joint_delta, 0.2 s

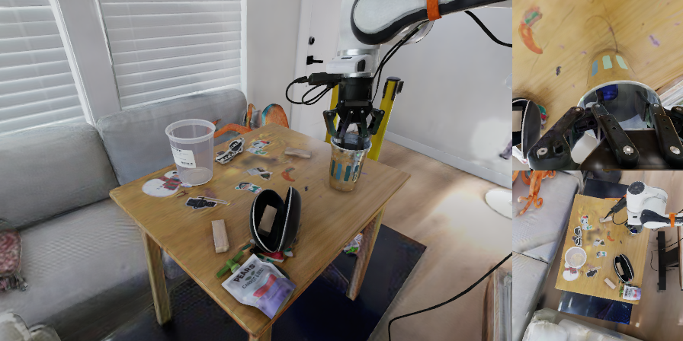R joints -19 1 8 -109 9 98 -142, 506 -60 102, -16 19 -97, -76 -65 0, 44. Camera 335 586 436, 48 -70 -53, -82 -57 1

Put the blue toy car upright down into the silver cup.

R501498500511499487502499
